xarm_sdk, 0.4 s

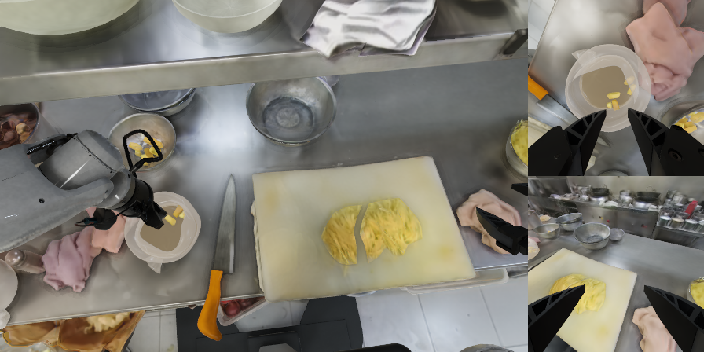R 259 -411 227, 75 32 -58, 40 -92 1, 89. L 370 237 96, 9 -11 -99, 78 62 0, 44. Camera 110 29 773, 42 -5 -91, -12 -99 0
right.set_servo_cartesian([258.8, -410.8, 227.0, 179.4, -54.6, 23.8])
right.set_gripper_position(845)
left.set_servo_cartesian([370.4, 237.3, 95.6, 179.8, 8.5, 128.5])
left.set_gripper_position(413)

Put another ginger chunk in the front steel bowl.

left.set_servo_cartesian([366.0, 233.1, 81.0, 179.8, 8.3, 127.3])
left.set_gripper_position(414)
